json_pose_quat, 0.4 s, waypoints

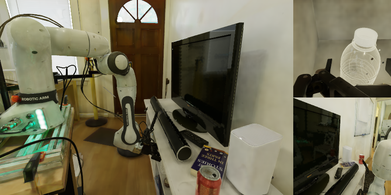R 590 -4 -160, 87 -31 -38, -33 -95 1, 88. Camera 167 -666 433, 39 88 -27, 92 -40 0
{"arm": {"position": [0.590, -0.004, -0.160], "rotation": [0.097, 0.820, -0.134, 0.548], "gripper": 0.088}}

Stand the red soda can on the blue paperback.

{"arm": {"position": [0.502, 0.013, -0.137], "rotation": [0.105, 0.824, -0.162, 0.533]}}
